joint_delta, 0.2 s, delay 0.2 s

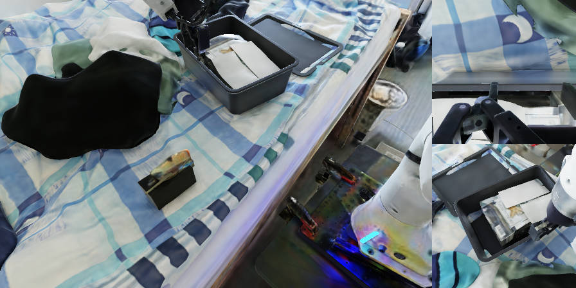R joints 13 11 -7 -102 0 113 109, 615 70 150, 3 -2 -100, 97 -23 3, 73. Camera 76 495 563, 48 -43 -76, -70 -71 -3

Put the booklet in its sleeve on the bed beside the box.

R433670481741539410432499
